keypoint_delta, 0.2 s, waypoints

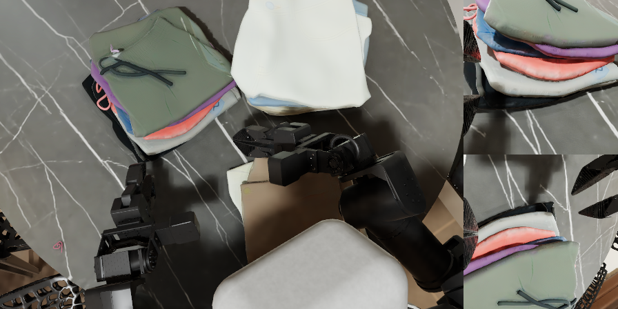R 13 917 249, -73 62 28, -10 -51 86, 0. L -183 970 191, 1 65 76, 23 74 -64, 31. Camera 1098, 0 97 23, 100 0 0

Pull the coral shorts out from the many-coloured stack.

R457526505501503492498502491 L534512525492499502508504498
